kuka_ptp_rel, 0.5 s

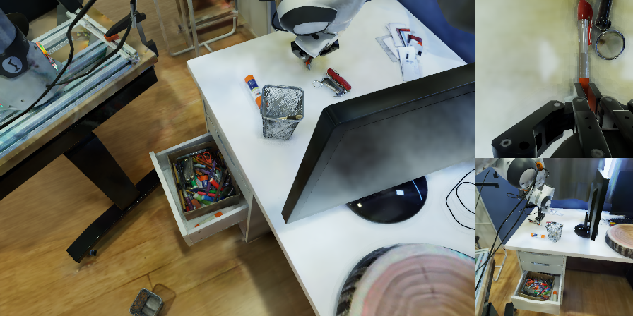R joints 26 67 32 -79 -14 140 95, 408 596 15, -25 24 -94, 69 72 0, 10. Camera 692 -46 666, -30 35 -89, 75 66 0

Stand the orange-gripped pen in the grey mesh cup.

PTP_REL {A1 0.21, A2 -12.71, A3 -0.89, A4 -6.67, A5 -2.39, A6 -5.60, A7 2.84}
GRIP(0.0)
